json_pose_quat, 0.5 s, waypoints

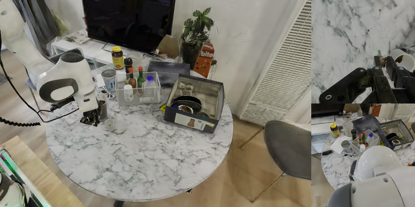R 389 38 104, 2 2 -100, 97 26 3, 16. Camera 131 -473 735, 59 41 -70, 59 -81 3
{"arm": {"position": [0.389, 0.038, 0.104], "rotation": [0.001, 0.608, 0.794, 0.015], "gripper": 0.016}}

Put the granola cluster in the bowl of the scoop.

{"arm": {"position": [0.434, 0.029, 0.094], "rotation": [0.008, 0.612, 0.791, 0.001]}}
